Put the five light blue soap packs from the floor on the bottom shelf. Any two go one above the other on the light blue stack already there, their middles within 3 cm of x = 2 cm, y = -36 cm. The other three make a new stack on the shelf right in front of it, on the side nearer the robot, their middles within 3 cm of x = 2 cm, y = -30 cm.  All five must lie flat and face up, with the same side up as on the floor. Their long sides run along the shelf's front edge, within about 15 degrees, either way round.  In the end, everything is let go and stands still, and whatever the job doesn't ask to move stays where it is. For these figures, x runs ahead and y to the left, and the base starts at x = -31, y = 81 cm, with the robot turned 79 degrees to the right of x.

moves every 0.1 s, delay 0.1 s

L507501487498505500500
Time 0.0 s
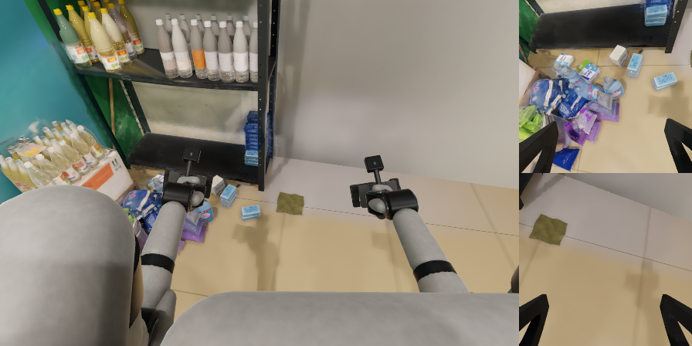C547 R589659381513568572597478503089e577603265 L446653385486563577597524499089e456603265

L515504474496510500500
L523509461493516500500
L525515453490520501500
L523512453490524501500
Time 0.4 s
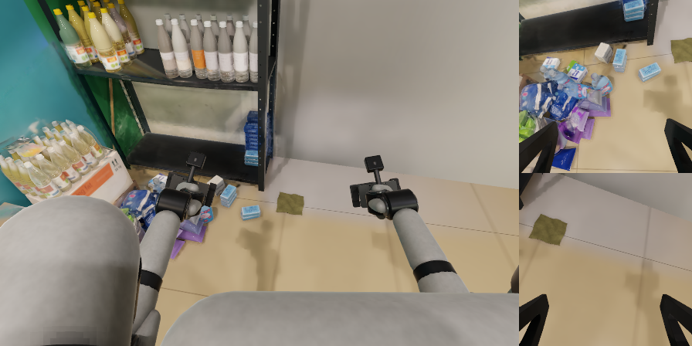C547 R589659381513568572597478503089e577603265 L453652376499566575595523481089e449603257

L521509456490525501500
L519508458490525502500
L521508459490525501500
L521508459490526501500
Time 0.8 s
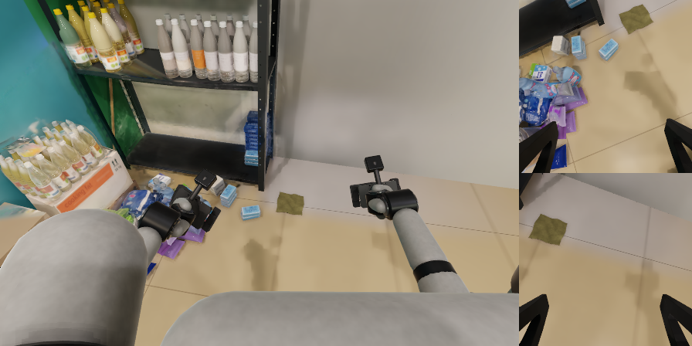C547 R589659381513568572597478503089e577603265 L462655359522576561582520446089e435596248

L521507460490526501500
L520506461491524501500
L518505462491523501500
L518504464492522501500
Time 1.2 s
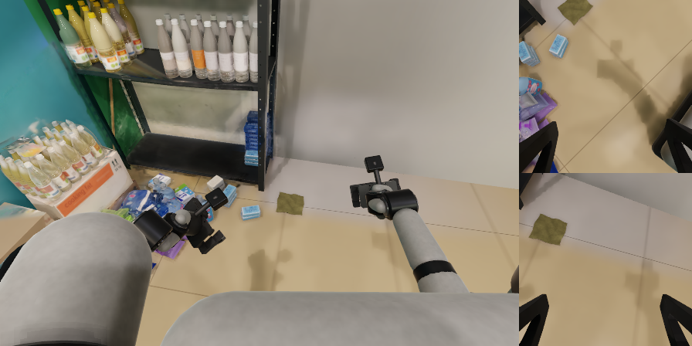C547 R589659381513568572597478503089e577603265 L472658342541583539558510419089e424586247

L516503468494520502500
L516502470496516502500
L515503471496513501500
L513503476497510500500
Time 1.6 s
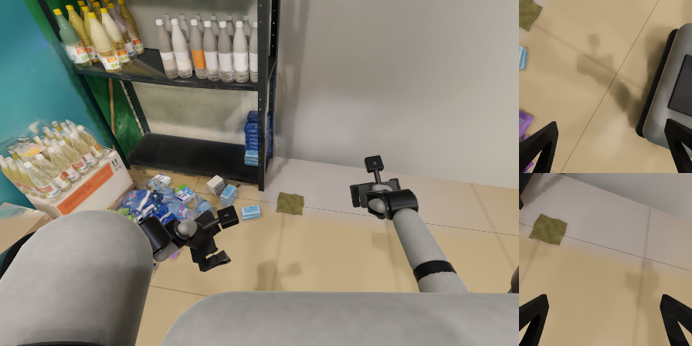C547 R589659381513568572597478503089e577603265 L479659329547586520535503406089e420580247

L510503479497508501500
L506501488499505501500
L503501495
hold
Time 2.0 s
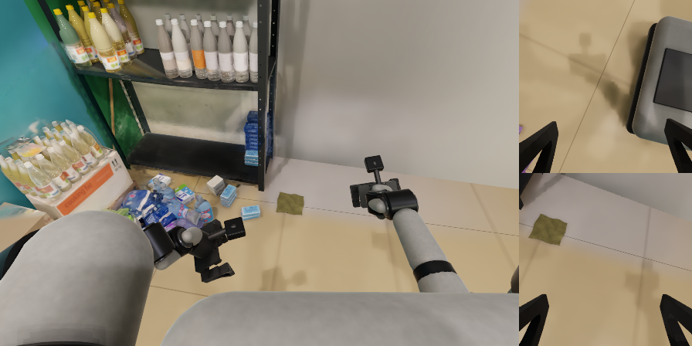C547 R589659381513568572597478503089e577603265 L482659323549586513527500404089e418578247

hold
hold
hold
hold
R500506500e500507500 L501508499e500507499
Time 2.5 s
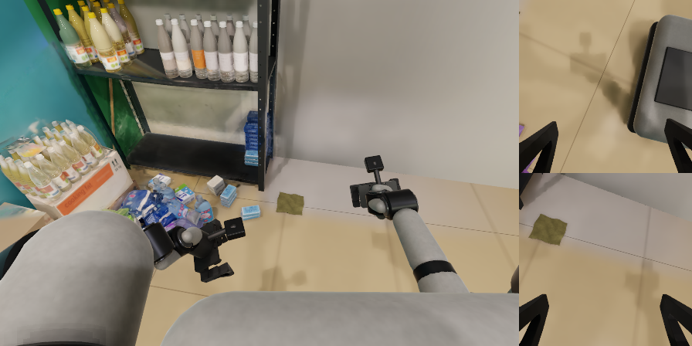C547 R589659381513568572597478503089e577603265 L482659323548587513526500404089e418578247

R500513500e500514500 L500515499e500514499
R500520500e500519500 L500520499e500520500
R500522499e500521500 L500522500e500521500
R500522499e500522500 L500522500e500522500
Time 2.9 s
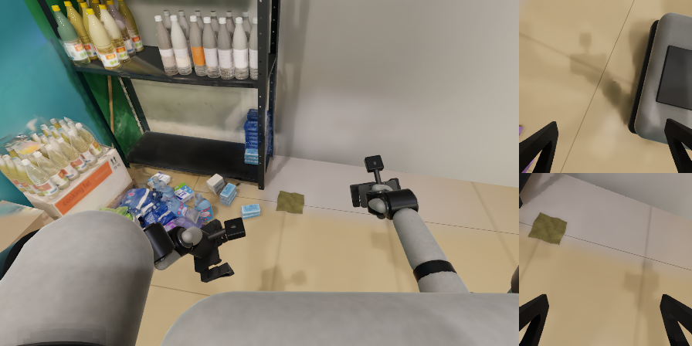C547 R589659381513568572597478503089e577603265 L482659323548587513526500403089e418578247

R500522500e500522500 L500522499e500522500
R499522500e500522500 L500522500e500522500
R499522500e500522500 L500522500e500522500
R500521500e500522500 L500522500e500522500
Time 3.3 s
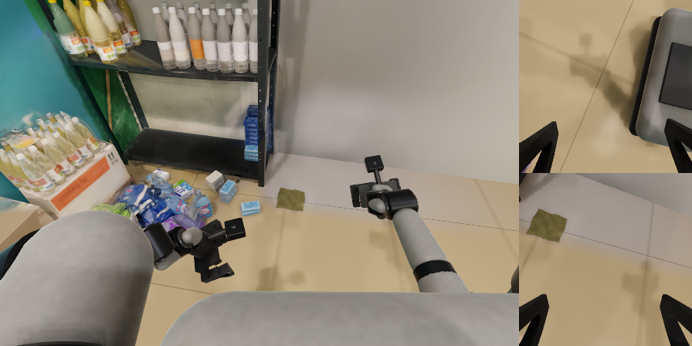C547 R589659381513568572597478503089e577603265 L482659323548587513526500403089e418578247

R500521500e500522500 L500522500e500522500
R499521500e500522500 L500522500e500522500
R499522500e500522500 L500522500e500522500
R500522500e500522500 L500522500e500522500
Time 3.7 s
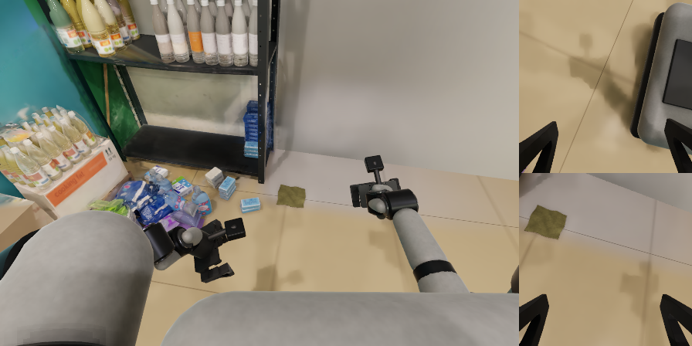C547 R589659381513568572597478503089e577603265 L482659323548587513526500403089e418578247

R500521500e500522500 L500522500e500522500
R500521500e500522500 L500522500e500522500
R500521500e500522500 L500521500e500522500
R499521500e500522500 L500522500e500522500
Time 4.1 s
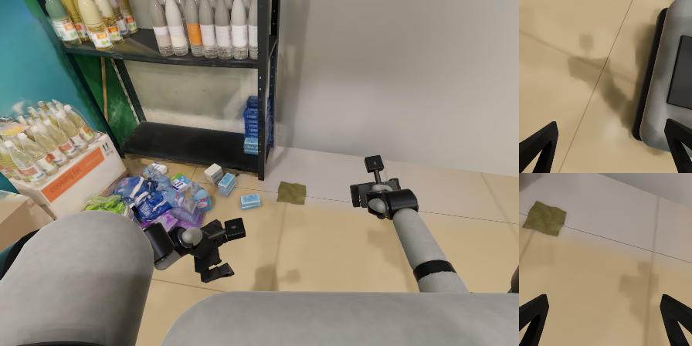C547 R589659381513568572597478503089e577603265 L482659323548587513526500403089e418578247

R499521500e500522500 L500521500e500522500
R500522500e500522500 L499522500e500522500
R500522500e500522500 L500522500e500522500
R499521500e500521500 L499522500e500522500
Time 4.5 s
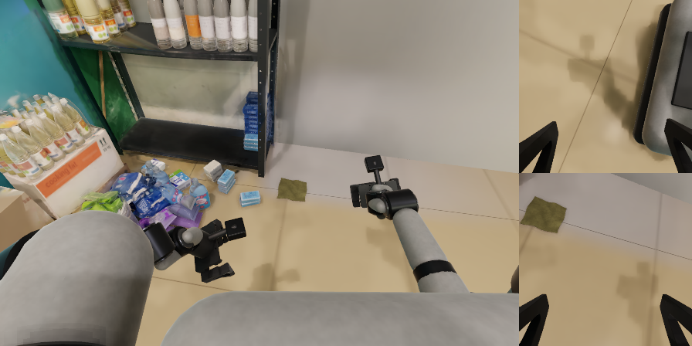C547 R589659381513568572597478503089e577603265 L482659323548586513526500403089e418578247

R500521500e500521500 L499522501e500521500
R500521500e500521500 L499522500e500522500
R500521500e500522500 L499522500e500522500
R500522500e500522500 L499523500e500522500
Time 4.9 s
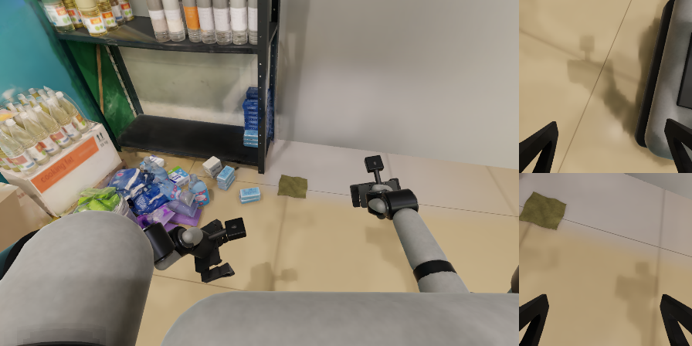C547 R589659381513568572597478503089e577603265 L482659323548586513526500403089e418578247

R499521500e500522500 L499522500e500522500
R499521500e500522500 L499522500e500522500
R500521500e500522500 L499522500e500522500
R500522500e500522500 L499522500e500522500
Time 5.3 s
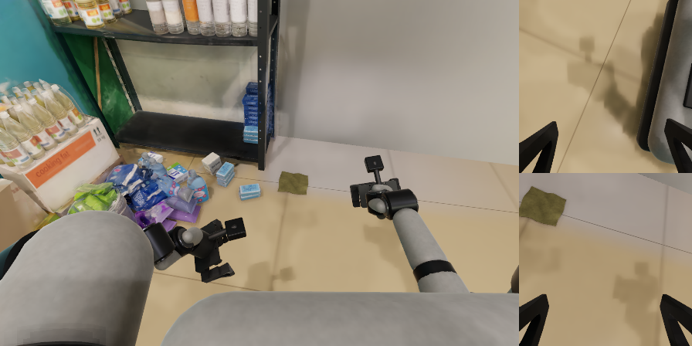C547 R589659381513568572597478503089e577603265 L482659323548586513526500403089e418578247

R499522500e500522500 L499522500e500522500
R499521500e500522500 L499522500e500522500
R500521500e500521500 L499522501e500522500
R500521500e500521500 L499522501e500522500
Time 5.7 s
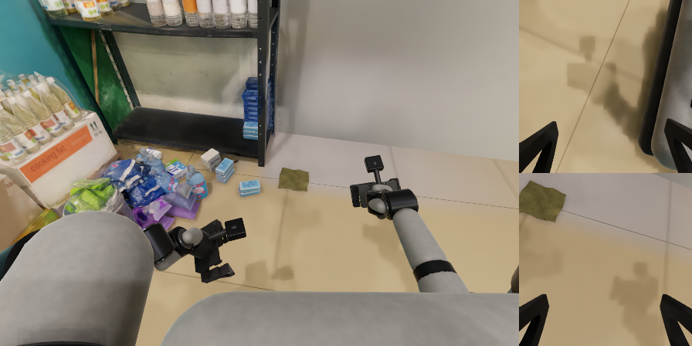C547 R589659381513568572597478503089e577603265 L482659323548587513526500403089e418578247

R500521500e500522500 L499522501e500522500
R500521500e500522500 L499522501e500522500
R499521500e500522500 L499522501e500522500
R499521500e500522500 L499522501e500521500
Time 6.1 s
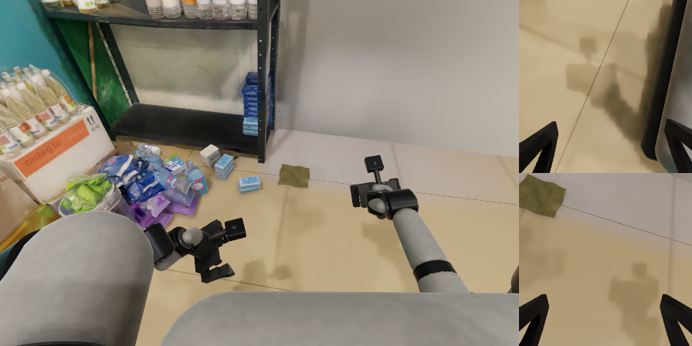C547 R589659381513568572597478503089e577603265 L482659323548587513526500403089e418578247

R500521500e500522500 L499522501e500521500
R500522500e500522500 L499522500e500522500
R499522500e500522500 L499522500e500522500
R499521500e500522500 L499522501e500522500
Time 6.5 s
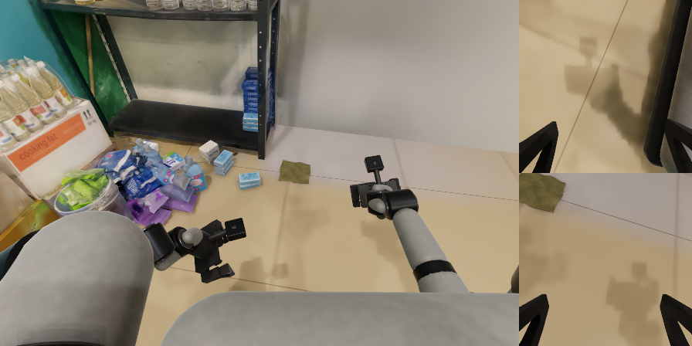C547 R589659381513568572597478503089e577603265 L482659323548586513526500403089e418578247

R500521500e500522500 L499522501e500522500
R500521500e500522500 L499522501e500522500
R499521500e500522500 L499522501e500522500
R499521500e500522500 L499522501e500522500
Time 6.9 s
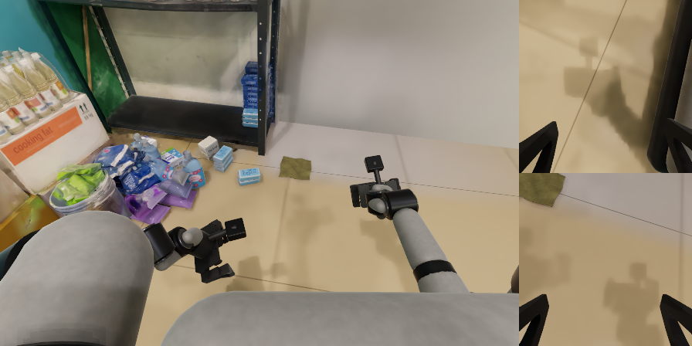C547 R589659381513568572597478503089e577603265 L482659323548586513526500403089e418578247

R500521500e500522500 L499522501e500522500
R500521500e500521500 L499522501e500521500
R500522500e500521500 L499522501e500521500
R499521500e500522500 L499522500e500521500
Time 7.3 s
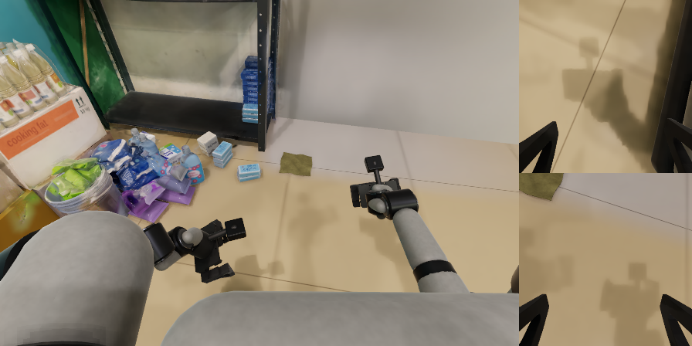C547 R589659381513568572597478503089e577603265 L482659323548586513526500403089e418578247

R500522500e500522500 L500523500e500522500
R500521500e500522500 L499522500e500522500
R499522500e500522500 L500523499e500522500
R499522500e500522500 L500522500e500522500
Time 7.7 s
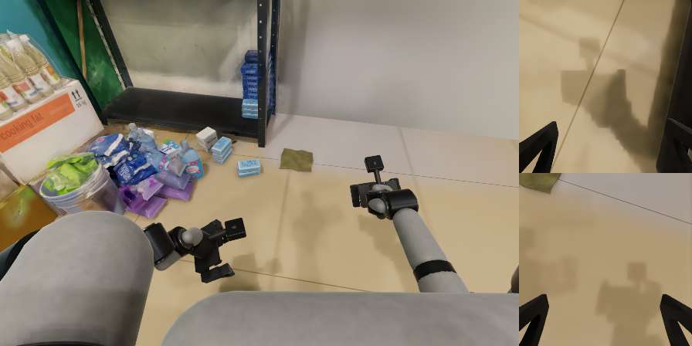C547 R589659381513568572597478503089e577603265 L482659323548587513526500403089e418578247

R500521500e500522500 L500522500e500522500
R500521500e500522500 L500522500e500522500
R500515500e500516500 L500516500e500515500
R499509500e500510500 L500510500e500509500
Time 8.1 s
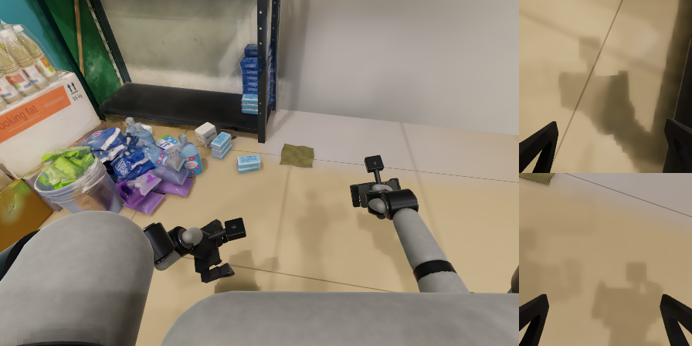C547 R589659381513568572597478503089e577602265 L482659323548587513526500403089e418577247

R499505500e500506500 L500506500e500505500
R500504500e500505499 L499505500e500505500
R500504500e501506499 L500505499e499505500
R500503500e501507499 L500505499e499505500
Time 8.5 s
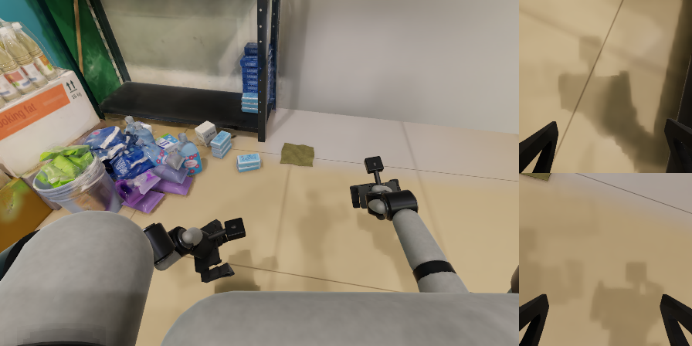C547 R589660381513568572597478503089e577603265 L482660323548587513526500403089e419578247

R500504500e500506499 L500505499e499505500
R499504499e500505499 L501504500e500504500
R500503499e500505499 L500504499e500504500
R500504499e501505499 L500504499e499504500
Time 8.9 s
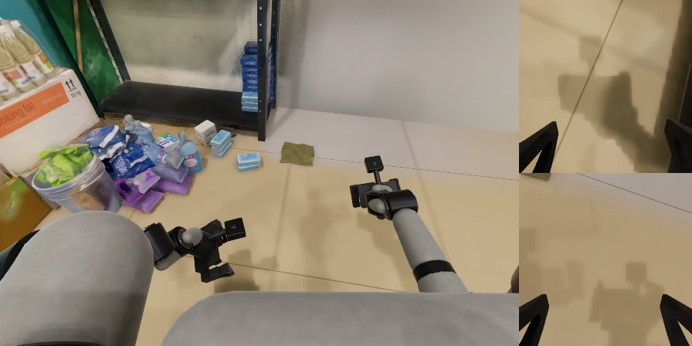C547 R589660381513568573597478503089e577603265 L482660323548587513526501403089e419578247

R500504500e501506499 L500505499e499505500
R500505499e501507499 L500505499e499505501
R500505499e500507499 L500505499e499505501
R499503500e500505499 L500504500e499504500
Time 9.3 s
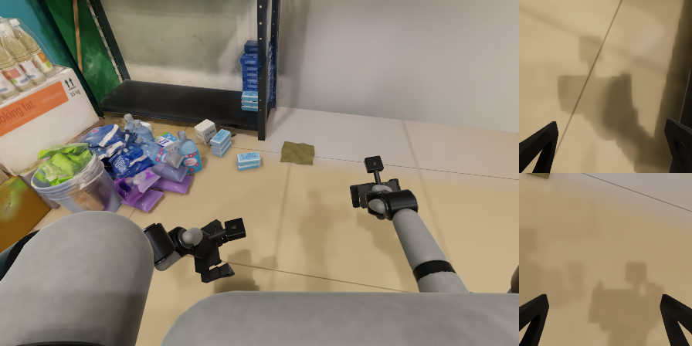C547 R589660381513568573597478503089e577603265 L482660323548587513526500403089e419578247

R500504499e501505499 L500504499e499504500
R500503499e501505499 L500504499e499503500
R500502499e501505499 L500503499e499503501
Re501505499 L500503499e499503501
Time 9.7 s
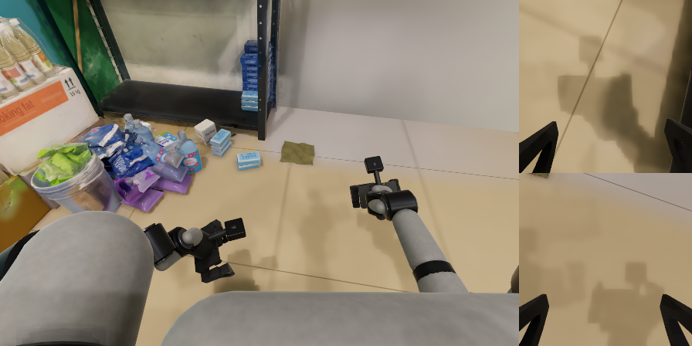C547 R589660381513568573597478503089e577603265 L482660323548587513526500403089e419578247

Re501505499 L500502500e499503501
Re501505499 L500502500e499503501
L500502499
L500502499
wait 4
B505501500
B510501500
B515502499
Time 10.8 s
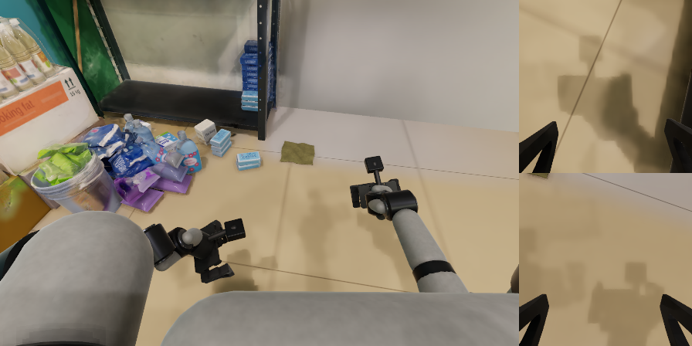C547 R589660381513568573597478503089e577603265 L482660323548587513526500403089e419578247

B518502499
B519502498
B519502498
B519502498
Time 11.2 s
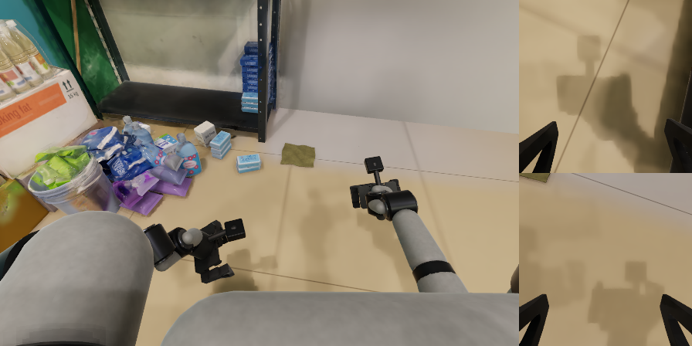C547 R589660381513568572597478503089e577603265 L482660323548587513526500403089e419578247

B518503499
B518503499
B518503499
B519502498
